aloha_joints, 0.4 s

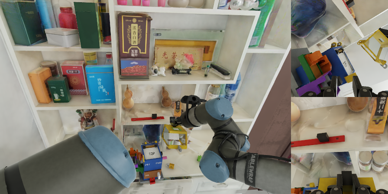R joints -45 -73 -125 -31 74 37, 498 -107 322, 66 22 -72, 10 -97 -21, 17. L joints -52 -87 -133 -107 25 89, 423 159 201, 31 -93 -20, -43 -33 84, 27. Camera -95 108 817, 86 -9 -50, -8 -100 3
[-0.904, -1.514, -2.318, -1.861, 0.431, 1.558, 0.31, -0.790, -1.279, -2.181, -0.550, 1.286, 0.650, 0.20]

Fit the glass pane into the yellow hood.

[-0.904, -1.514, -2.318, -1.861, 0.431, 1.558, 0.31, -0.741, -1.262, -2.158, -0.602, 1.276, 0.673, 0.00]
